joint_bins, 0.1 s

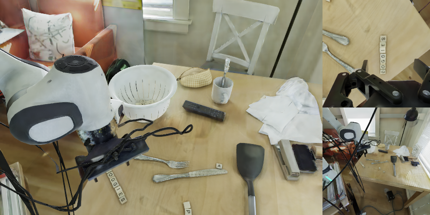R joints -6 -13 3 -163 -1 150 -90, 358 -18 135, -1 -1 -100, -100 0 1, 88. Camera 318 -369 680, 36 63 -69, 85 -53 -3

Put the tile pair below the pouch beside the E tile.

done
